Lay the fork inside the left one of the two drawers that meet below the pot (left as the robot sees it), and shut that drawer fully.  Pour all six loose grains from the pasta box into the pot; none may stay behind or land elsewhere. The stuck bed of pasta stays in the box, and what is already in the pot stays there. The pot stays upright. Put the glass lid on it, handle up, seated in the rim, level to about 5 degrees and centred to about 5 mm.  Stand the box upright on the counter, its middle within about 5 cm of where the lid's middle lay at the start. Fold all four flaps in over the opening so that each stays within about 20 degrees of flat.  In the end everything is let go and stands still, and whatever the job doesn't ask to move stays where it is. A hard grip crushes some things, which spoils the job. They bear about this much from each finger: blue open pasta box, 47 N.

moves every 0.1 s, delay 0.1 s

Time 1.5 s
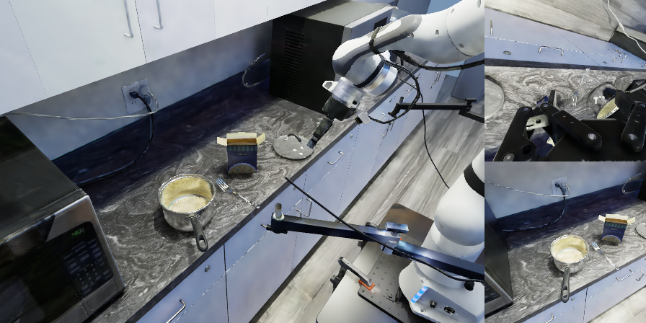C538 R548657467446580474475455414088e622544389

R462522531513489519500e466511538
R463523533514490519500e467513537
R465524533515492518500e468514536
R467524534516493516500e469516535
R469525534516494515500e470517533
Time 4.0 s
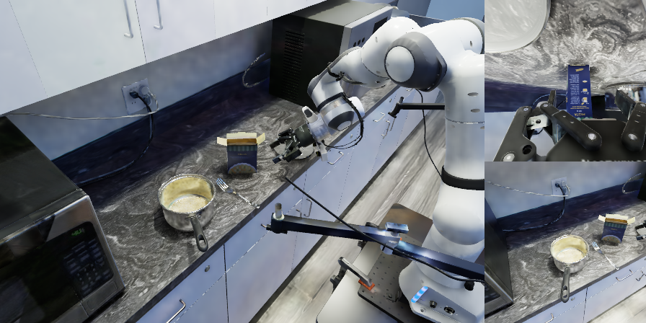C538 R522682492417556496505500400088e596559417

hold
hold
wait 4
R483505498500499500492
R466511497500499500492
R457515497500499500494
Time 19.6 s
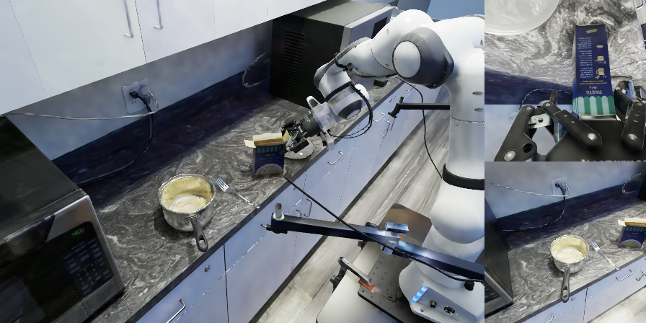C538 R527674492418556487515499401084e601557416

R500499498
hold
hold
R500501501
R500501502
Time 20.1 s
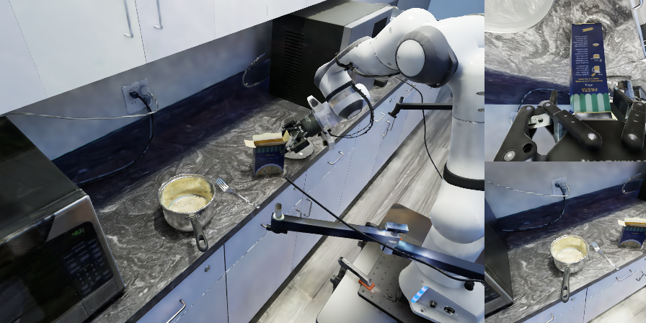C538 R527673492418556487515500401084e601556415

R500501502
R500501502
R500501502
R499501502
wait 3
R499501502
R499501502
R499501502
hold
R500495498500500500470
R501489494500500500470
R502483494500500500473
R502477494500500500483
R502475494501500500493
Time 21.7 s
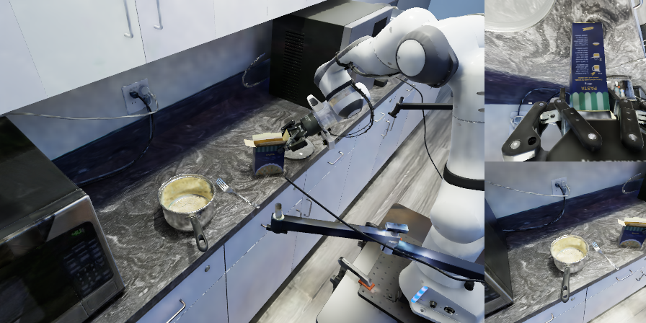C538 R526672492418556487515499401054e602556414

R502475494
R502479494500500500530
R502484493500500500530
R516486495500500498528
R528485497501500496518
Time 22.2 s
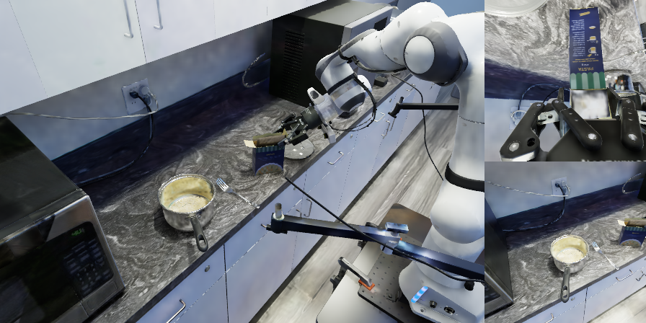C538 R527666492419557487516500401075e605553411

R544483500502501485509
R555481502504501476500
R554482500506501465460
R548483497508501459460
R530492493509501455460
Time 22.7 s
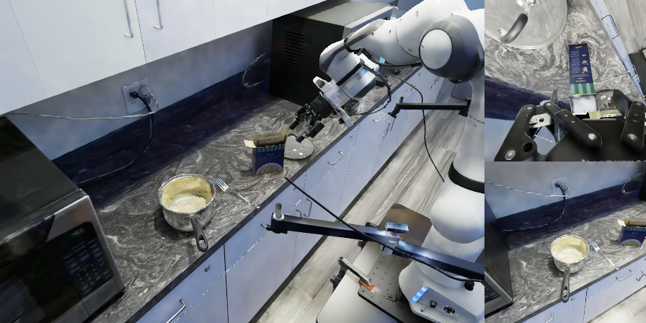C538 R546663497444582489517499401072e608550405

R516501491510501454460
R502512490509501458460
R494520492508501461460
R485517495505501475460
R481512497502501486469
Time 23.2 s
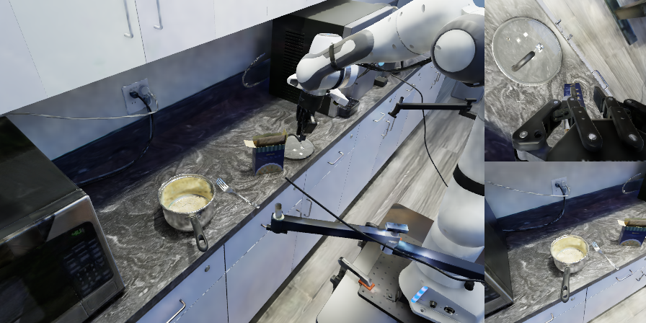C538 R547665493495600500518501402021e607548400

R479500498499501494478
R480488498498501497488
R475485495
R471488492
R468501490
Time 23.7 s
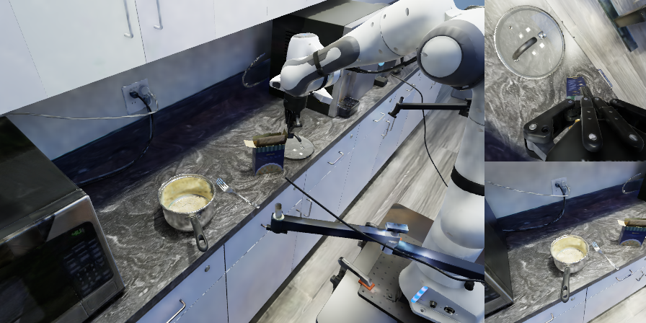C538 R537662493498600501517501401000e601551402

R468512490
R471516491
R474515493
R475510494
R474505494
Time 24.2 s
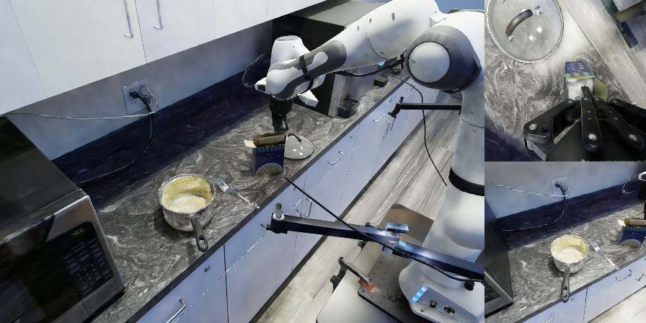C538 R527665491500600501517501402000e596553403

R455491490
R437480485
R417479482
R406484480
R423507485
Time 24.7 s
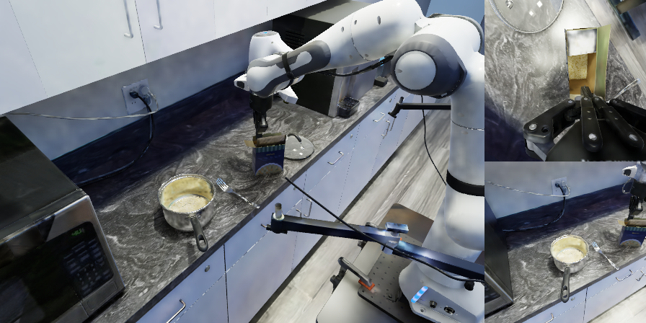C538 R505658487499600502517502402000e588557405

R443529491
R476546498497501499500
R499553502497501499500
R505538502
R504520500
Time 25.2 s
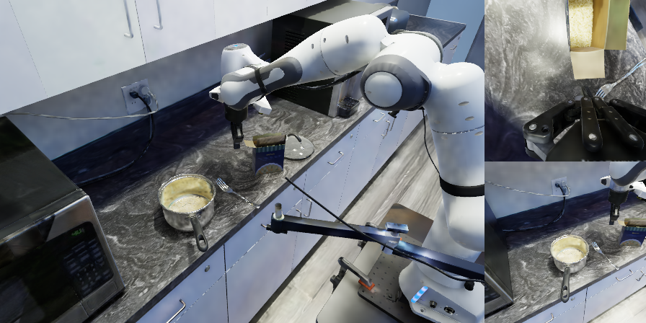C538 R493672485502600501517501401000e578565408

R502505497
R500498495
R500497494
R500497494
R501497495
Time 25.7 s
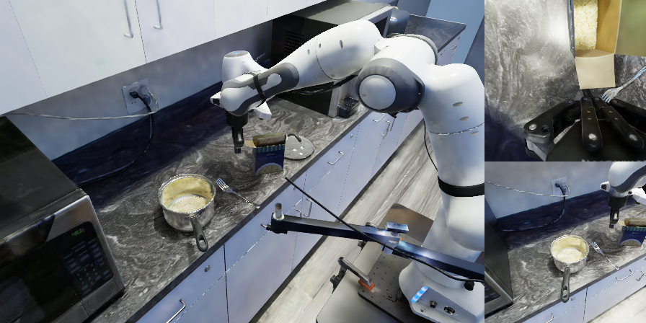C538 R493674486501600500516500401000e576567409

R502498496
R503499496
R503500496
R502501497
hold
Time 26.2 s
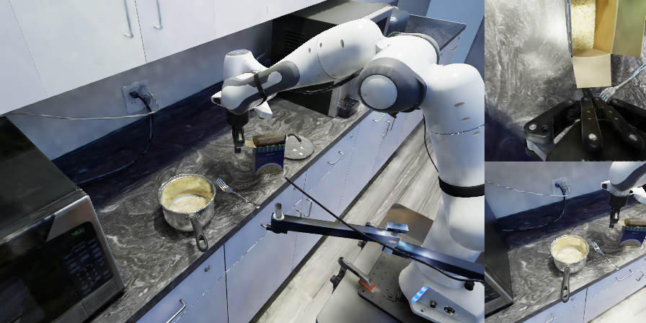C538 R494673485500600500517500401000e577566409

hold
hold
hold
hold
R506496499500494500500
R512493497500489500500
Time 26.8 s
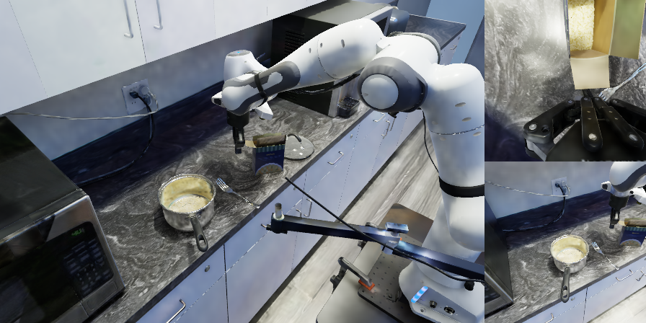C538 R494673484500600500518500402000e578565408

R516485499500490500500
R519477501500494500500
R520473503
R521471503
R527475504
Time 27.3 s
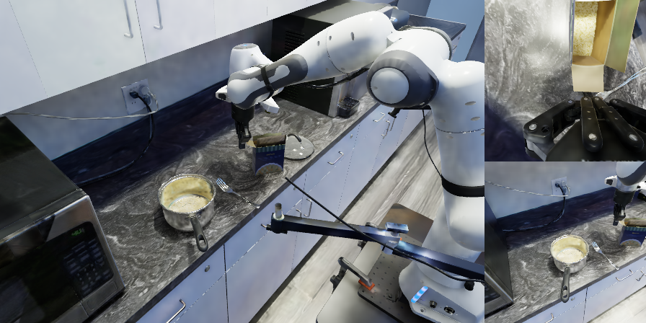C538 R498666485498600500526501403000e582562407

R531479505
R537494507
R541507508
R540513507
R537514508
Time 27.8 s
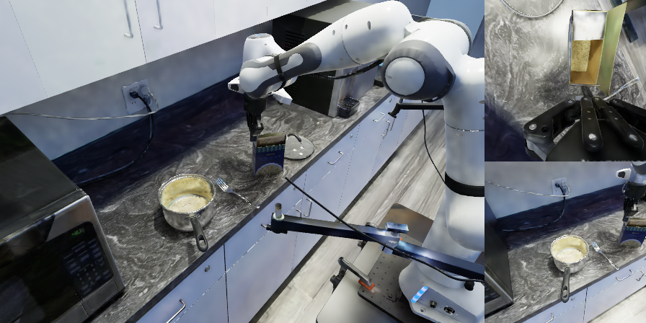C538 R510664488499600499526499403000e587557405

R531509507
R527503507
R520486504
R513471503
R512454508501506499540
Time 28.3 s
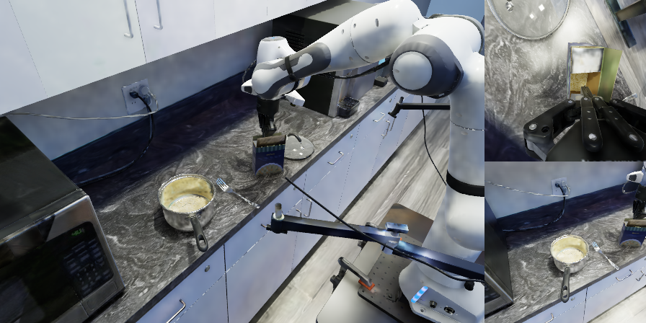C538 R518664490498600499526500403000e592555404

R516443513501512498540
R531455531501530497540
R543473546500546496540
R551490556500556496533
R553501561499561496523
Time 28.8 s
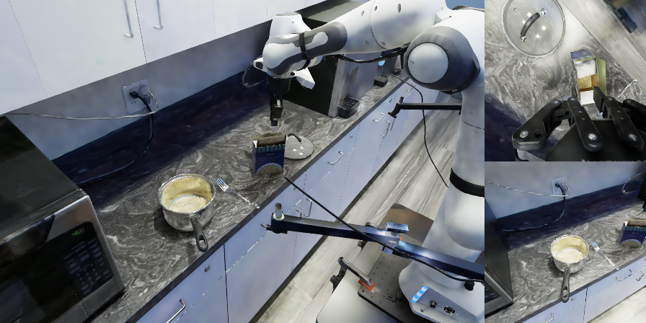C538 R529649500497600501489500401040e597553404

R550506562498563496514
R545509562498563497500
R534525554498553497500
R525541545498544497500
R511560530498528497500
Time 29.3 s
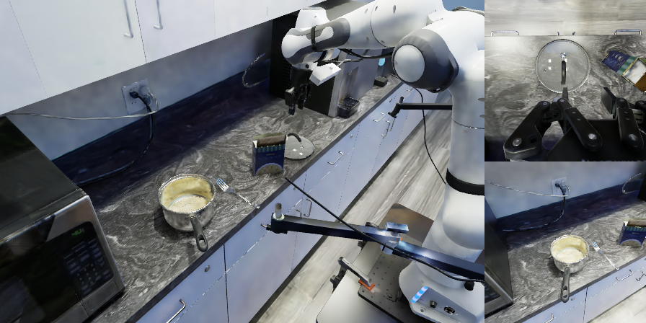C538 R549653519497600500426498432054e595556410

R501573521499517497500
R496556514500509497500
R495536510500505497500
R495514507500503498500
R494502506
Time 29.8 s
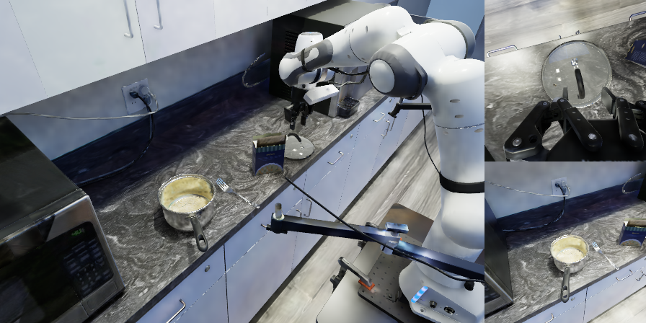C538 R551672522500600499419500442054e589563417

R493498506
R493499505
R495500504
R497502502
R499504502
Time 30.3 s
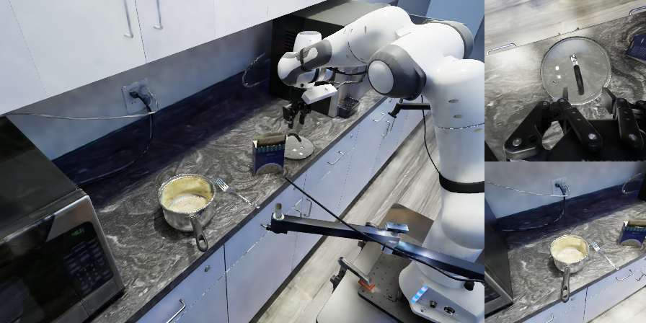C538 R549670524499600501418500443054e589563417

R501504501
R502502501
R502500500
hold
hold
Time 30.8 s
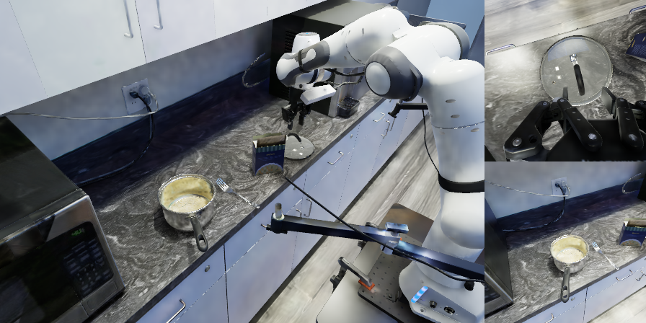C538 R549672524500600499417500444054e588564418

hold
hold
hold
hold
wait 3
R500509499501491500500
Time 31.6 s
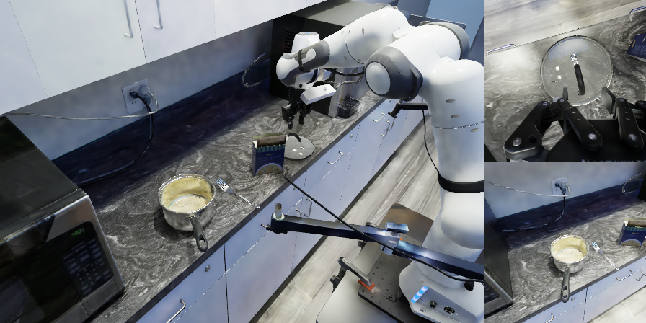C538 R549672524501600499418500443054e588564418

R499519499500481501500
R499526500500480501500
R501531503501483501500
R501529505502489501500
R501526504502493501500
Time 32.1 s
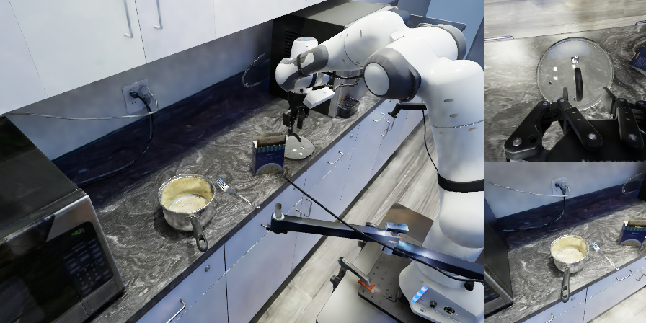C538 R549678523502600498429500430054e588566420

R499520504502495502500
R499515504502496502500
R499511504501497502500
R499509504501498502500
R499508504501499503460
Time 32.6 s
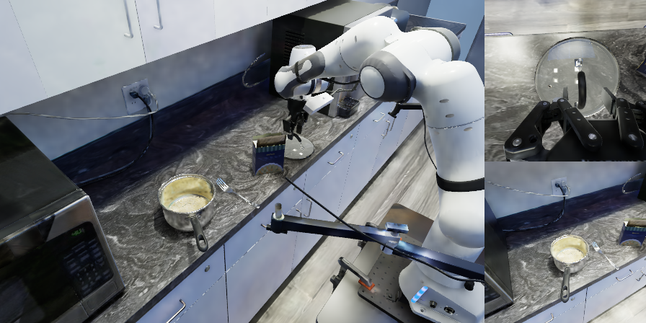C538 R549682523503600499431501428054e586567421

R498507504502499503460
R498506504502499503460
R498506504501498503460
R498506503501498503469
R498506503501499502479
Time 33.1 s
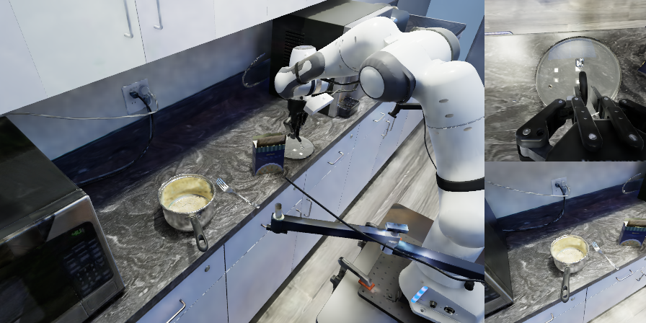C538 R549683524502600499431501427013e586567421

R498496501501499502487
R498488501501499502487
R499461501501499502487
R500433502
R502409502
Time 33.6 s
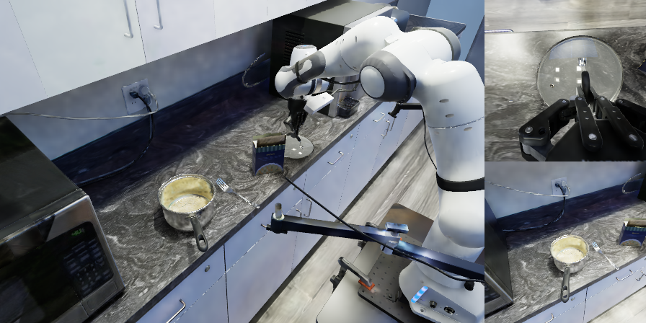C538 R548678524500600500432500427013e588566420

R505395501
R505393498
R504397495
R484421477
R466444461500500497490
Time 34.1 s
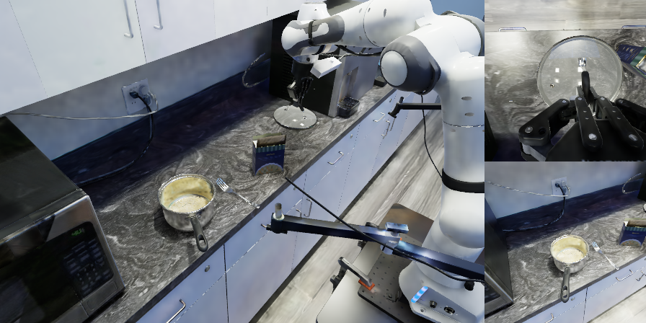C538 R548642524497600500433498426013e594558413

R449470446500499496490
R441486437500498496490
R440494434500498497490
R443497432500498497490
R446495434501498498490
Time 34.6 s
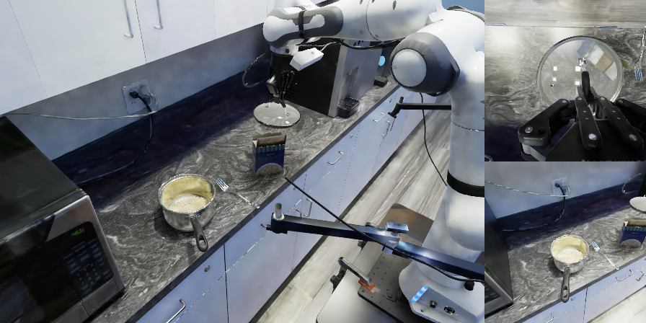C538 R524636503499600499437499423013e593555405

R447494435
R446494436502499499490
R445494438502499500490
R446501441502499500490
R448507444502499500490
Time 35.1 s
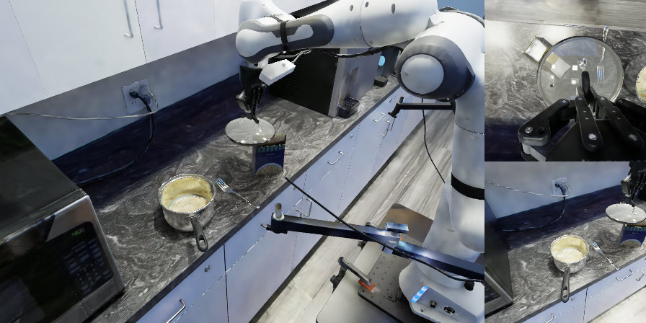C538 R500636477499600498440498420013e589554398

R451516450502499499490
R453525455
R454532459503500499490
R454535461503500499490
R468525475
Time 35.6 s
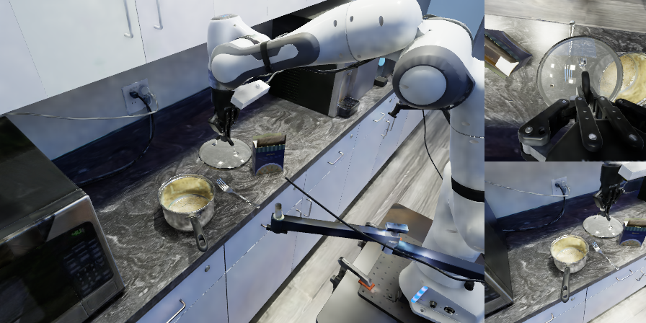C538 R481646456500600498444498417013e583556394

R481512489
R492500502502502500490
R497493507502503500490
R498491507502503500490
R498492506
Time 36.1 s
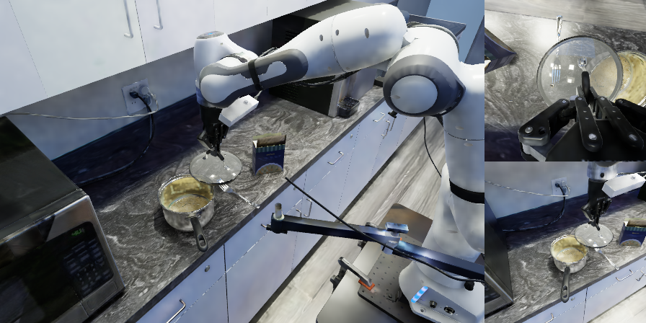C538 R477650453500600499444499417013e579558393

R499494504
R500497503
R502500501
R502501500
R501501499
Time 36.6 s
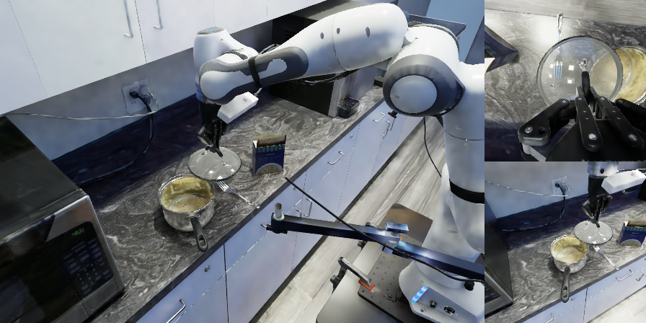C538 R476649454500600500442500419013e579558393

hold
hold
hold
hold
hold
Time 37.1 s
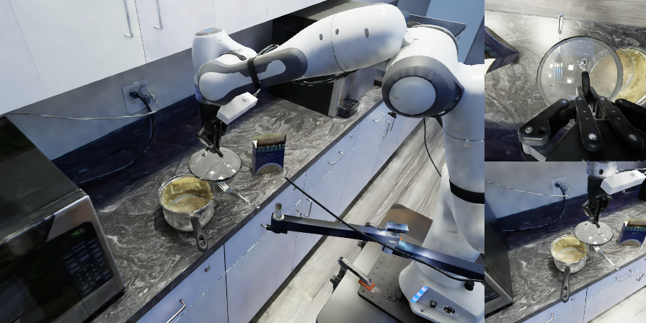C538 R476649454501600500442501419013e578559393

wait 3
R483500485500499501490
R466499470500499502490
R451498457500500503490
R443499449500500503490
R445510452500500503490
R450521459
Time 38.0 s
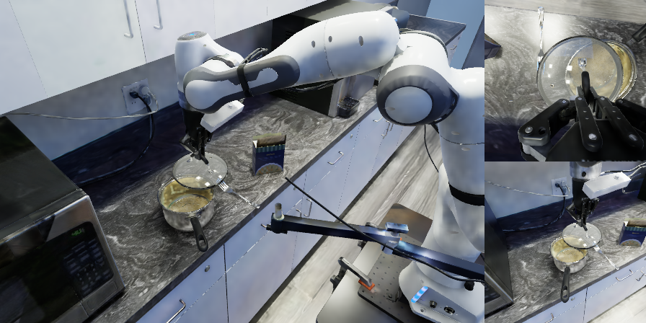C538 R462648440498600502443501418013e573562390

R467526477
R479526491
R488521500498501503490
R493515502498501504490
R496509500497501504490
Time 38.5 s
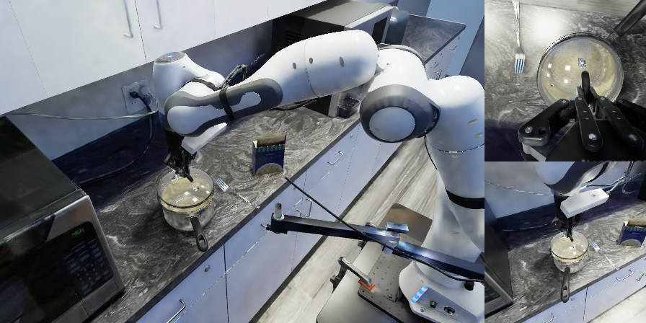C538 R455657434500600504443503418013e566567388

R498506498497501504490
R499504497497501504490
R499504496497501504490
R499503496497501503490
R499503496497501503490
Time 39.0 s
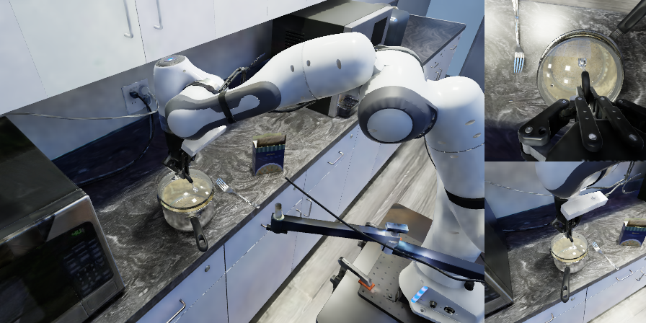C538 R455658435499600504443503418013e566568388

R499502495497501503490
R499502496497501503490
R500502496497501503490
R501501497497500502490
R502499497
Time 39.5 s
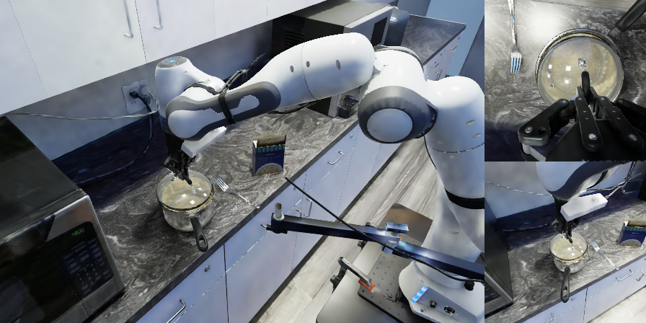C538 R454659434497600502442500419013e566568388

R502497497
R501496497
R501497498
hold
hold
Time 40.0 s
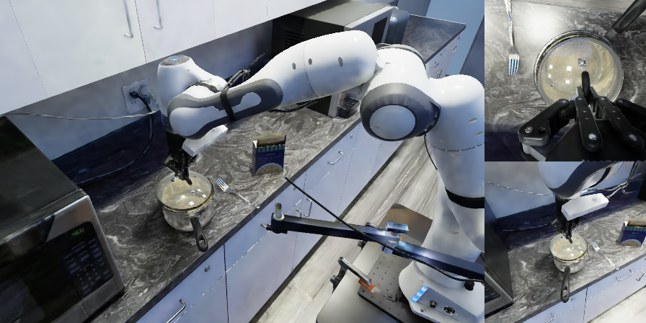C538 R454658433496600501442499418013e567567389

hold
hold
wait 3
R500505500
R500508500500501499490
R501511500
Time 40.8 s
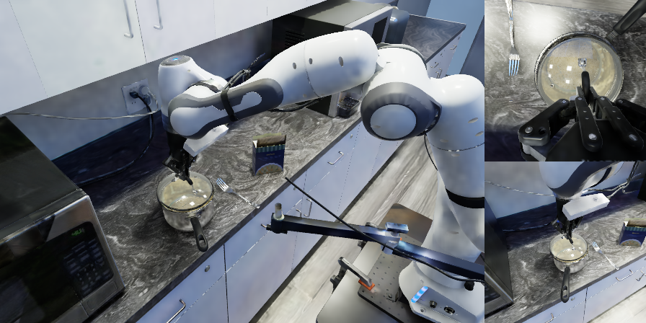C538 R455659433497600501443499418013e567567389

R500513501500500498490
R499512501
R498511501
R498508501
R498507501
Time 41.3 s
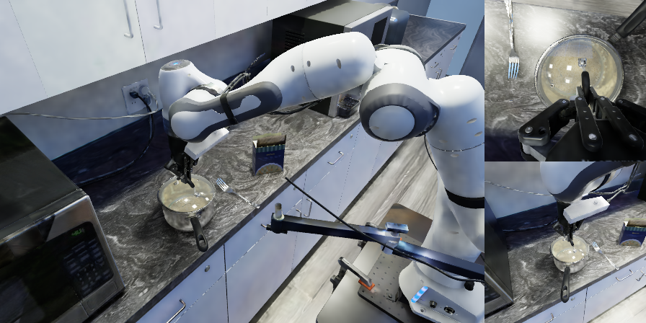C538 R456661433498600500443499418013e567567389

R498507501501500499540
R498507501501500499540
R498507501501500499540
R498507501501500499531
R498495501501500499521
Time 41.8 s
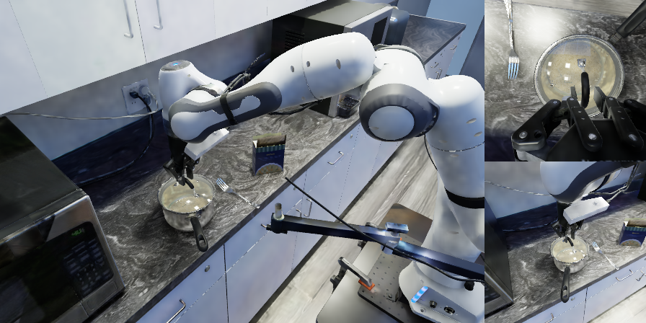C538 R456662433498600500443499418042e567567389

R498482501501500499512
R512467514501497499500
R529456526501493499500
R550458542501486498533
R565463552500481498533
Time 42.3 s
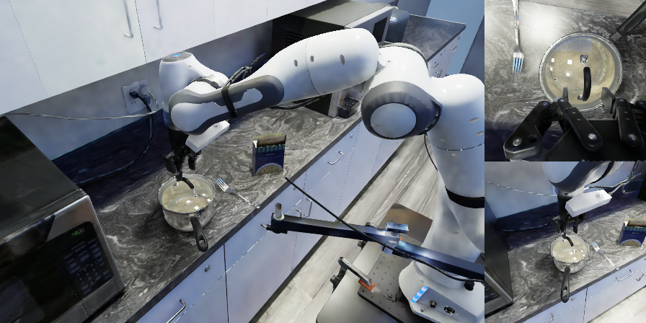C538 R458653438497600501448499414056e570565390

R576477556500476497531
R581489556501472497521
R582497553501469496512
R581500552501468497500
R578501552501468498500
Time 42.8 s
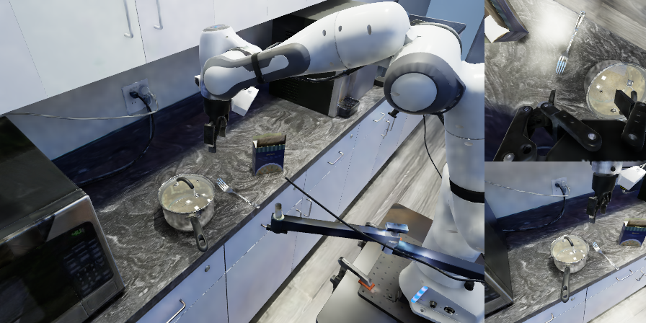C538 R484648461499600499480499402087e582557395

R577501553502468499500
R574504552502471499500
R571508550502474499500
R567514548502479499500
R563519546502483499500
